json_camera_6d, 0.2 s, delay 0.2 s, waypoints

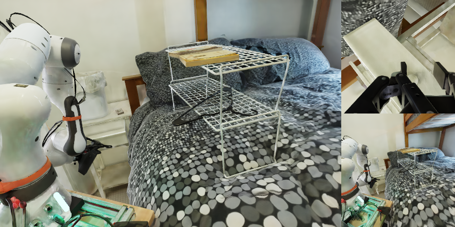R -403 206 1155, 42 3 91, -53 82 21, 44. Camera 490, -12 -90 -43
{"arm": {"position": [-0.403, 0.206, 1.155], "rotation": [0.739, 0.569, -0.360, -0.529, 0.822, 0.212], "gripper": 0.044}}

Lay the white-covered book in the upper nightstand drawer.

{"arm": {"position": [-0.405, 0.197, 1.154], "rotation": [0.742, 0.570, -0.353, -0.526, 0.821, 0.221], "gripper": 0.044}}
